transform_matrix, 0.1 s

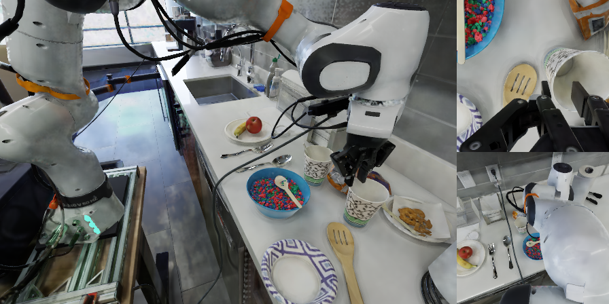R 661 -216 152, 13 2 -99, 99 -1 13, 30. Camera 292 -538 506, 17 81 -56, 97 -22 -3
matrix: 0.006 0.991 0.132 0.661 1.000 -0.009 0.019 -0.216 0.020 0.132 -0.991 0.152; gripper: 0.030

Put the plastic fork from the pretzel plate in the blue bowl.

matrix: -0.001 0.992 0.124 0.664 1.000 0.001 0.000 -0.223 -0.001 0.124 -0.992 0.152
